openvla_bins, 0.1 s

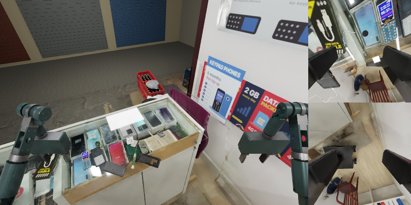R 431 250 647, 2 81 59, 100 -1 -2, 80. L -430 253 654, -1 81 59, 100 0 2, 80. Base. Camera 694, 0 -80 -60

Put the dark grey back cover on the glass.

128 128 128 128 128 128 255 128 128 128 128 128 128 255 131 131 126
